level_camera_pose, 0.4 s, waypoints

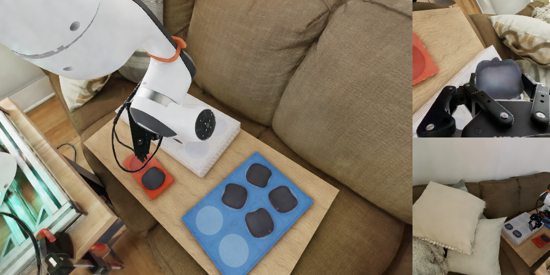R -279 551 422, -70 51 50, 0 -70 72, 75. Camera 880, -9 86 50, 99 11 0
R430638356430551550500430572075

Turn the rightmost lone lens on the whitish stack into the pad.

R426632349432552552472416547035
